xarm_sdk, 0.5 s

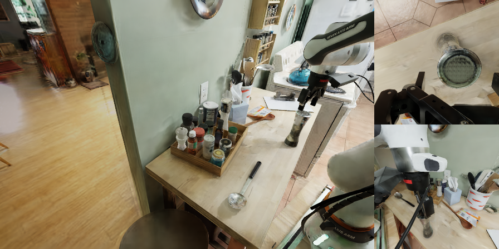R 305 -312 217, -1 0 -100, 13 99 0, 88. Camera 37 566 629, 66 -49 -57, -59 -81 0
arm.set_servo_cartesian([304.9, -312.0, 216.7, 180.0, -0.8, 172.6])
arm.set_gripper_position(850)

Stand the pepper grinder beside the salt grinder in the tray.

arm.set_servo_cartesian([305.8, -306.3, 217.7, 180.2, 0.0, 172.5])
arm.set_gripper_position(849)
